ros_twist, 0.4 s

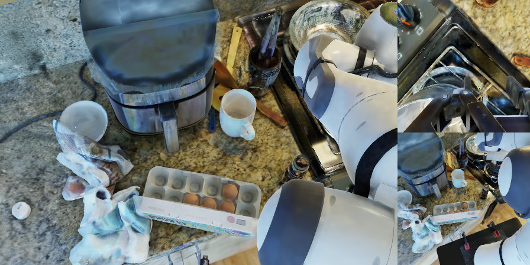R 510 -214 175, 0 3 -100, 49 87 2, 46. Camera 57 113 1070, 42 -1 -91, -3 -100 0

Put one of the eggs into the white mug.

twist: {linear: {x: -0.071, y: 0.120, z: -0.007}, angular: {x: 0.00, y: -0.02, z: 0.15}}
gripper: {position: 0.046}
